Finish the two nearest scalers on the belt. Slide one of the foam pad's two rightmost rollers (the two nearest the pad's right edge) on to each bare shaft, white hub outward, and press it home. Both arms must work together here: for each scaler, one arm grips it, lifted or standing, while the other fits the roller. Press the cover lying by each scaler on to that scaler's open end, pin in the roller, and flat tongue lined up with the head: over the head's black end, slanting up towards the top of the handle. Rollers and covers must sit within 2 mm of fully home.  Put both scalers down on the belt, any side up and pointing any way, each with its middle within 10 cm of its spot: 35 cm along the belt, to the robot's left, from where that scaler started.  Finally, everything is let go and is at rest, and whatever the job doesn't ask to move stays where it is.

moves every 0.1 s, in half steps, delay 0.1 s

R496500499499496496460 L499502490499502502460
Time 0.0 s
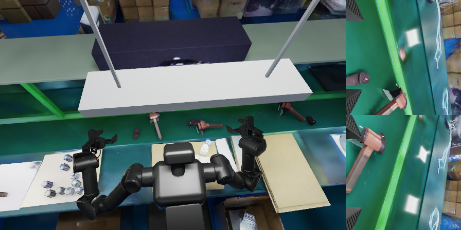C558 R603770403460558571587501549108e612781302 L381773385521557579596502473108e388769263

R491502498495490491460 L497502482495504506460
R480504497490478480465 L492504461492508515465
R474508495486470473481 L491504442489512520481
R466512498482466466495 L486510417483516528495
R458516500480464460500e571402521 L478514398479518533500
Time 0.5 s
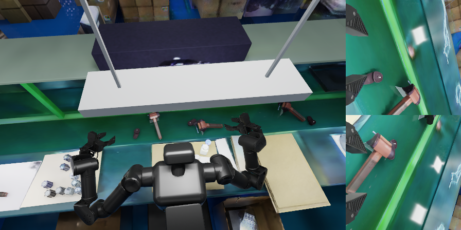C558 R597771403459572557575490566069e620770305 L379774373520566572592513463068e390762254

R443522506479466456500e568386547 L472518385473522537500
R438526510478468454500 L464520379470524538500
R413538524474476455500 L454522378467524535500
R403546539477480459500 L445522379466524533500
R436530529483494465500e493340619 L463514430480512518500
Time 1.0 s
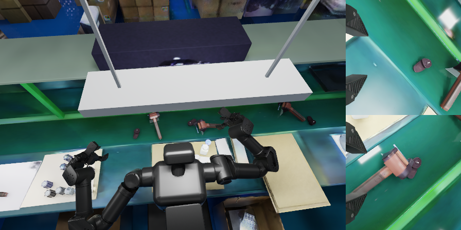C558 R579779407473590533551484584069e631746322 L370779342508587548573528437068e395747239

R438536543480510462500e456294653 L455516434477512515500
R462526532483516465500e455310628 L465510454483512511500
R445540546476526455500e401302673 L450514438479514514500
R429550565471542452500e349314703 L426524418468526520500
R416554583466554448500e299318716 L402530410463526517500
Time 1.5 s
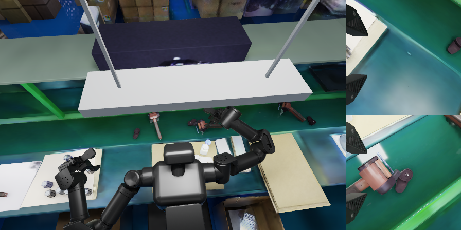C558 R559790413474594522548492587069e621733345 L357784326501596528558522421068e395738237

R416546602464564448500e265324707 L397528428465526510500e456434534
R417538622466572448500e234338685 L397528441468526505500e448434549
R442524634475572451500e238364644 L409524454473520502500
R462512640486568458500e256402597 L425520466481514499500
R483498618498552471500e318438554 L450514479487510500500
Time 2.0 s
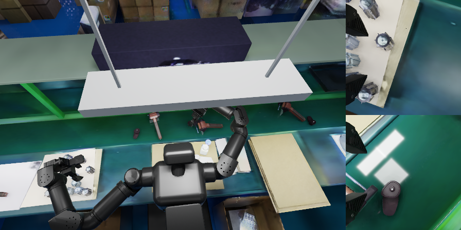C558 R537805425494600499572505569069e591719372 L334790312499600504537504407068e386727246

R487496577502532485500e382470523 L468508484491506498500e481468528
R497498532503510495500 L485504492e492468515
R504502507 L492500494
R503500503
hold
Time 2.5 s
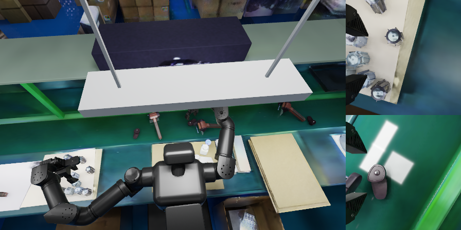C558 R535804434500600500581500559069e571713378 L330791310500600499534499406068e382723251

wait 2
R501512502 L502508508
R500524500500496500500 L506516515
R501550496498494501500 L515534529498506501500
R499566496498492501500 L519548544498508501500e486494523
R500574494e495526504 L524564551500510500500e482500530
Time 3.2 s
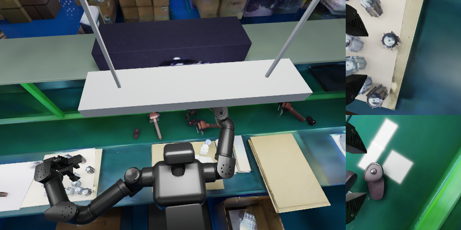C558 R535813435500600501579500562069e571717378 L332797317499600501532501405068e380724254

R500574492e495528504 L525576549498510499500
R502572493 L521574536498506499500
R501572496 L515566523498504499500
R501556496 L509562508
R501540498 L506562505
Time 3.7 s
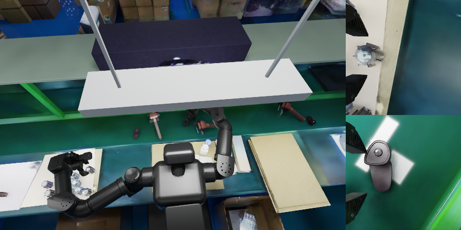C558 R535830434500600500578500562069e569724379 L336814327500600501527501404068e377725260

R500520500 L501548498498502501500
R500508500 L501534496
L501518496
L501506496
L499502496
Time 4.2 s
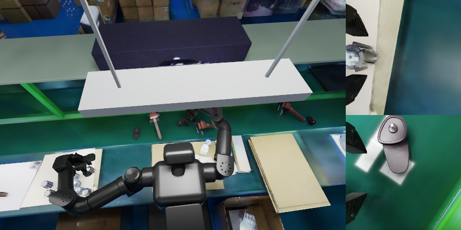C558 R535832434500600500578500562069e569726379 L337821327499600500526500403068e375727263

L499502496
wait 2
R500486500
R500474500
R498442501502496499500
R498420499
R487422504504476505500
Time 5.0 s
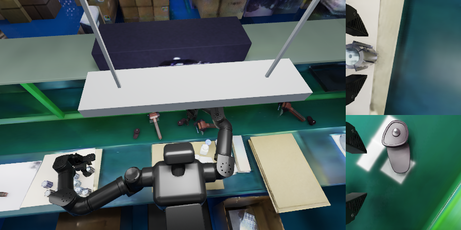C558 R535822434500600500577499563069e571721378 L336821326499600500526500403068e375727263

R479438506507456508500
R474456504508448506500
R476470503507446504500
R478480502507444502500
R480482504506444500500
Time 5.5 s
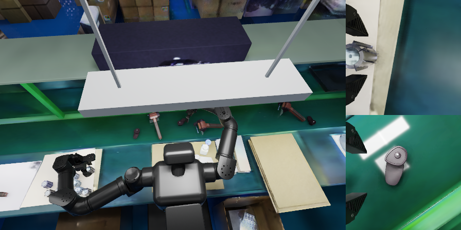C558 R529812436493600505540498591069e576712376 L336821326499600500526500403068e375727263

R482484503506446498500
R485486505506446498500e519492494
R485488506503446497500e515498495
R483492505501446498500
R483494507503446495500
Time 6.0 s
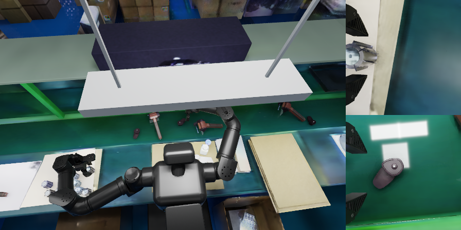C558 R523809438492600505489494599069e578708375 L336821326499600500526500403068e375727263

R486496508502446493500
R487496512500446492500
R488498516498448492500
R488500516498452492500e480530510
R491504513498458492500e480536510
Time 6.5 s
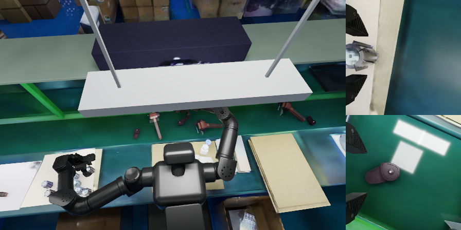C558 R520808441498600502442498581069e575710376 L336821326499600500526500403068e375727263

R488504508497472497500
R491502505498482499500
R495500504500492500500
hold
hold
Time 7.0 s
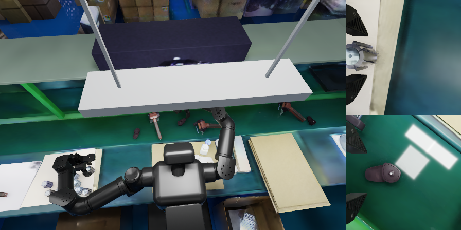C558 R518808442500600500430500572069e572714378 L336821326499600500526500403068e375727263

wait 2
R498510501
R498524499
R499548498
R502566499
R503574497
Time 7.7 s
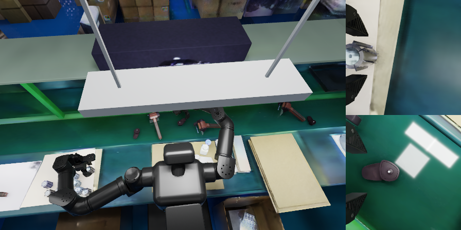C558 R518816442499600501430499572069e570719378 L336821326499600500526500403068e375727263

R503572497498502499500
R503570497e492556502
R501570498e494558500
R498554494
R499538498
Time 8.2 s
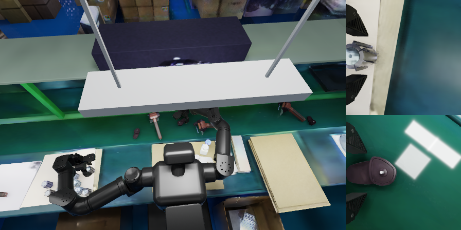C558 R518833442500600500431500572069e568729379 L336821326499600500526500403068e375727263

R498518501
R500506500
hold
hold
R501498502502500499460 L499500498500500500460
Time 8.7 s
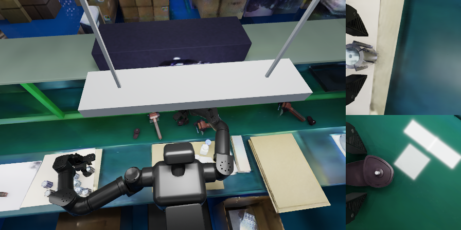C558 R518835442500600500431500572069e567732379 L336821326499600500526500403068e375727263

R500498500502500499460 L499502496500500500460
R502500499500500500460 L499502498500500500460
R502502501500500500460 L500502500500500500460
R502502499500500500460 L500502500500500500460
R499502498500500500460 L500502500500500500460
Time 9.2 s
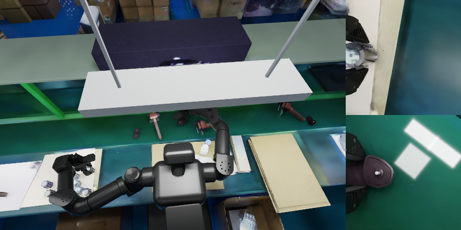C558 R518835442500600500431500572046e567731379 L336821326499600500526500403045e376727262

R499490498 L500488500
R499478498 L500476500
R502456501500508500490 L501440504
R505440503500516500490 L503414510
R512456505501532502490e532482497 L515406523505496496490
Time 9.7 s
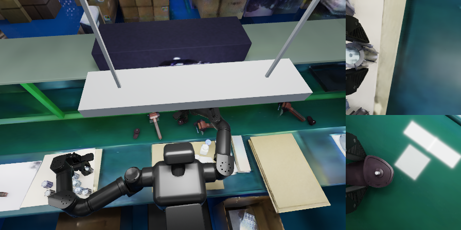C558 R519828441501600500435501576046e570728379 L336811325500600498527498404045e377726260

R518482505501546502490e530500495 L532410532508492493490
R520500498501550502490 L568438555513484486490
R516502497501550502490 L601466572517476478490
R518502499499550502490 L621480577518476476490
R521504500501550502490 L621482577516474476490
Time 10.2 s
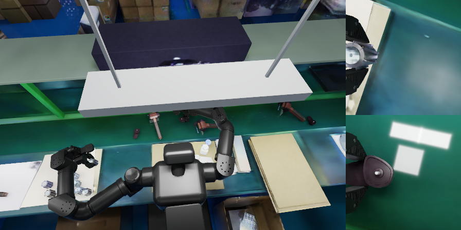C558 R525827442500600500477500597046e574727378 L355798338514598511545503411045e378725257

R521504500500550500490 L625486576512476478490
R518504499498550501490 L627490575511476480490
R515502502501546502490e496526499 L629492577509478481490
R515502502501540502490e498528499 L628494575505480482490
R506502500499526502490 L628498573502480485490
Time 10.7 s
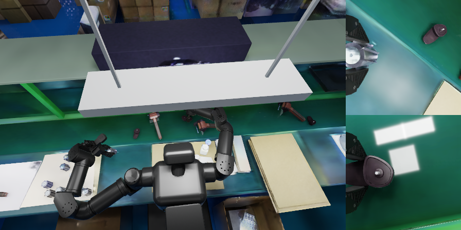C558 R532828443500600501520499598046e573730378 L387796358528593524567499426045e376729262

R502502501501516502490 L629500570500480487490e470536576
R499500502501508502490 L629504568499482490490e469534599
L627504571498484492490
L623508570494484495490
L617512572491482498490
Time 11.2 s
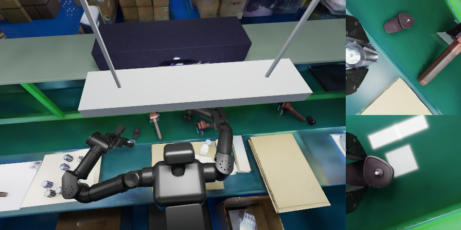C558 R533828443500600500527500596046e573732378 L419799375532591528579491440045e371732287

L623520570488480501490e505456657
L630526572484480503490e520458667
L633536567481480506490e541464675
L623542562482482510490
L615544558481484514490
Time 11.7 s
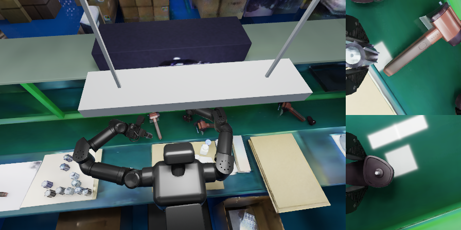C558 R532828443500600500527500596046e573732378 L451805393524595521590487457045e379724326

L616544555479486514490
L614546554478486519490
L608548556480486523490
L593540547483488520490
L575534541486490517490
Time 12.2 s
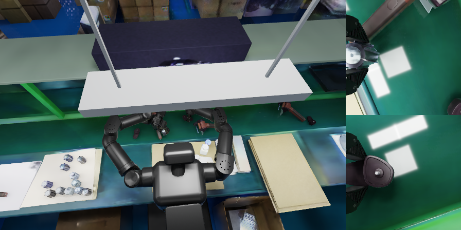C558 R532828443500600500527500596046e573732378 L480816406506600504596496471045e407722358

L546522530491492511490
L530514518493496506490
L512506511
L507502502
hold
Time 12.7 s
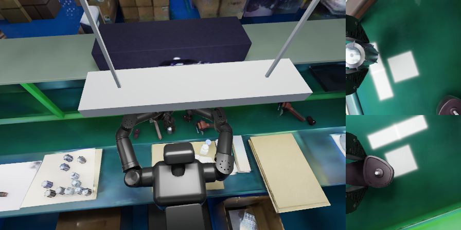C558 R532828443500600500527500596046e573733378 L487820410500600499597500475045e424724366

L503498497
L503498497
L504498499
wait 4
R500508500 L502506499
R500514500 L500514500
R502526499 L500528500
R502534501 L500536500
R502532499 L499532498e496532499
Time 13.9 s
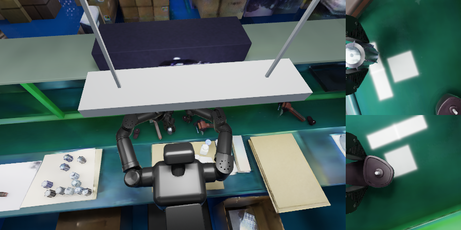C558 R532832443499600500527500596046e572735378 L488824410500600499597500474045e424726366

R502522499 L499522498e493530498
R501510502501500498523 L501512498499498498523
R501504504501500498523 L500504500502498499523
R502502501500500500520 L499500502502500499521
R506500500500500500509 L500500500500502500509
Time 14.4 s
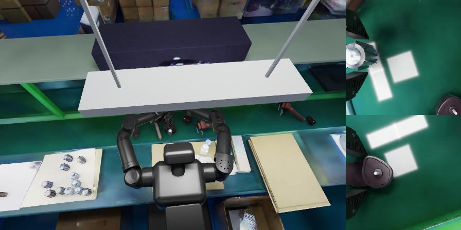C558 R531835443499600500527500596065e571736378 L488827410500600500597500475065e423730366

R506488500 L500488500
R502476499 L500474500
R498448499502496499500 L498444501501500498500e479484494
R494426495502494499500 L495422504503498497500e470474490
R476430484507474502500 L471426515519490486500
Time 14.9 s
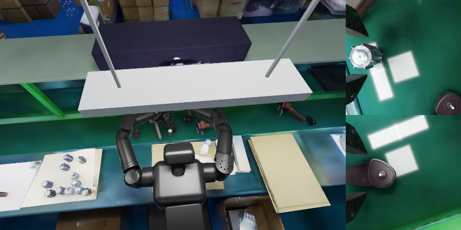C558 R531826442500600500524500597067e574732377 L487817410501600500597499476067e417728363

R462446470509456503500 L445440525533484478500
R456464457509448502500e551482489 L421456530530470483500
R454468457511446503500e545488489 L424462533526460488500
R448474451509446503500 L426474539519454501500
R452472452511446501500 L432484539513452509500
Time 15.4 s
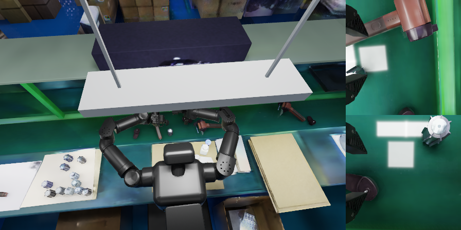C558 R519816432495600508480491597067e583725376 L467806421505596528600493506067e397726352

R448470453510446499500 L451494533509458510500
R448472453508448500500 L459498529505464511500
R445474454508446498500 L476500518502478508500
R442476452507446496500 L484502511501486504500
R433478451504448493500e473496508 L489504505501492502500
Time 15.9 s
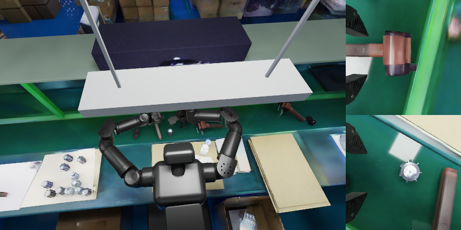C558 R504809420490599512436485575067e583719375 L458804427489594532594499534067e396726351

R429482450501452489500e456500513 L498504501e505484503
R429496458491468490500 L499504498e505482503
R440504472484482488500
R459506489486494489500
R475506495489500493500
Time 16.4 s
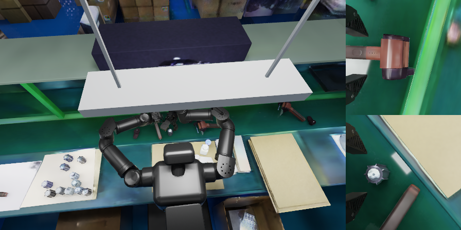C558 R489808410498600502417498556067e572719378 L457805428489594532594499535067e397725351

R491504498
R496502501
hold
hold
hold
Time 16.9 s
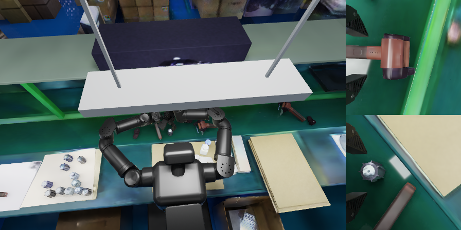C558 R487809410500600500418500557067e567721379 L457805427489594532594499535067e397725352

R502512499 L496512499500502500500
R504522499 L492524500
R506544498 L483546505499502502500
R506558498 L479562513499502502500
R505568496 L484568515
R504568499e498550499 L487568519
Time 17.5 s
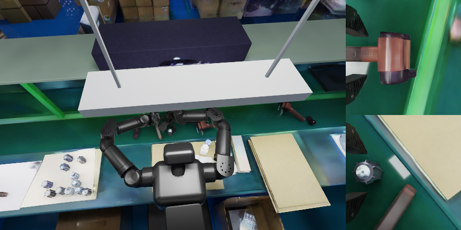C558 R488819410499600500418500557067e566725379 L455816430489594533595500532067e398728352

R504552499e499544498 L490552515
R501538496 L488540510
R500516500 L493520506
R500506500 L494508502
hold
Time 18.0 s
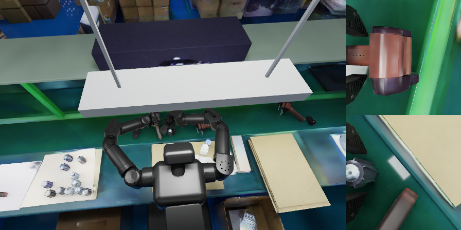C558 R488827410500600499418500557067e566732379 L454824432489594532595500532067e400732354

hold
L498500501500500500460
L498500501500500500460
L498500501500500500460
L498500501500500500460
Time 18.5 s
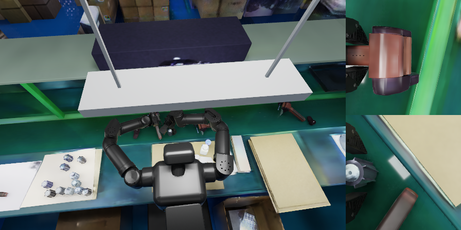C558 R488827410500600499418500557067e566732379 L454824432489594532595500532031e400732354

L498500501500500500470
L498500501500500500470
L498488501500500500470
L498474501
L501438502502504499490
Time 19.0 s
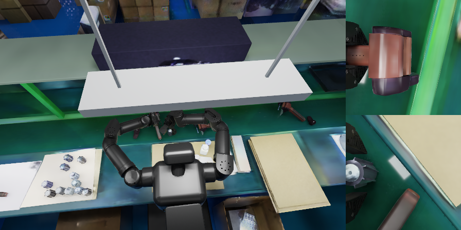C558 R488827410500600500418500557067e566732379 L453823432489594531595501532031e399730353

L506410507504508501490
R500498500500500500460 L508416512511528503490
R500498500500500500460 L509438510514548506490
R500500500500500500460 L504458505514552511490
R500500500500500500460e506512498 L506466505515552514490
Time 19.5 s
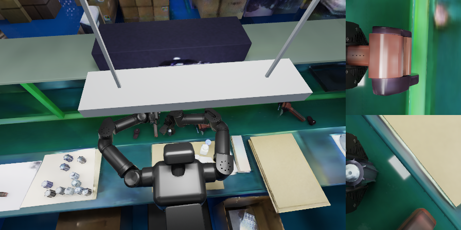C558 R488827410500600500418500557045e566732379 L454807433495591541600504502031e395723350

R500500500500500500460e506512498 L506470500517552514490
R499500498501502502460 L506470498517552514490
R500486500 L504472499516550518490
R502472499 L508472498518550518490
R511446509502492506490 L509474495518550518490
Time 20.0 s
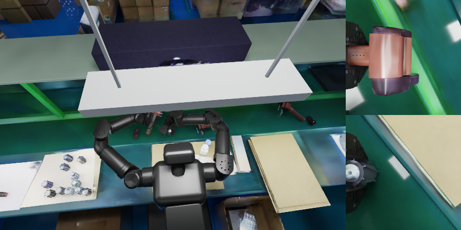C558 R488825409500600500418500557045e570732378 L456801433505584554587523456031e392717346

R522430517504486513490 L507476494516550518490
R547438532505476525490 L510476493516550520490
R564456540506462536490e619512467 L508476493518548520490
R583458548498468536490e601524466 L510478491516550520490
R556472534494486523490 L507486494510528512490
